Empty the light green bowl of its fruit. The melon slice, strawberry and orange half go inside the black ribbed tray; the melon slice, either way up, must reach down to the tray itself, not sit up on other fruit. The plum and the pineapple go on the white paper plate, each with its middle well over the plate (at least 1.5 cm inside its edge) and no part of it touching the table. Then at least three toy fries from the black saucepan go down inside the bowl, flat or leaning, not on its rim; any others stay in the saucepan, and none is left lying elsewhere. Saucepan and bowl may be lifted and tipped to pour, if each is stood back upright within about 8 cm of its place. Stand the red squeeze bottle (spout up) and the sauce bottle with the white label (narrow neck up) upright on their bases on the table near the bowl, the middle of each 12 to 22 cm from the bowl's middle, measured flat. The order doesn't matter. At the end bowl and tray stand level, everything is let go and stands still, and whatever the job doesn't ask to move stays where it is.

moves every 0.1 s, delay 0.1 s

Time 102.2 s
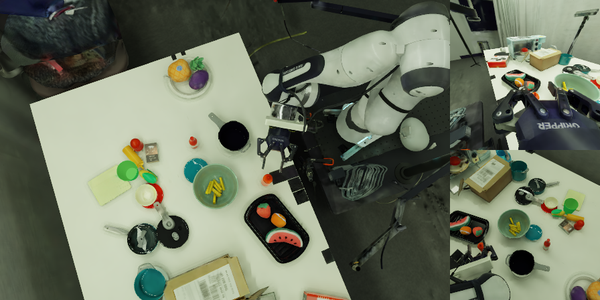C578 R535819300482531407402501519057e611697351

hold
hold
hold
hold
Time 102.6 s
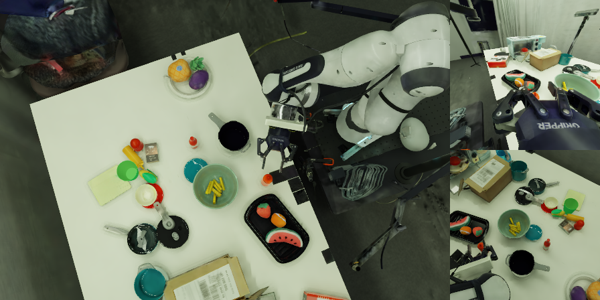C578 R535819300482531407402501519057e611697351

hold
hold
hold
hold
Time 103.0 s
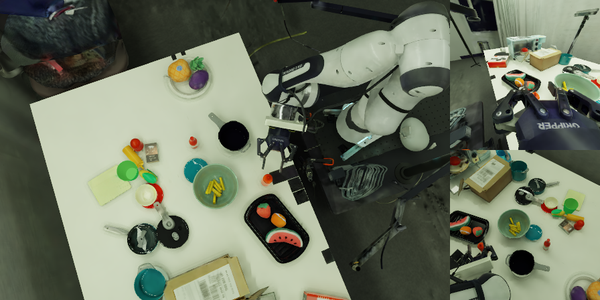C578 R535820300482531407402501519057e611697351

done
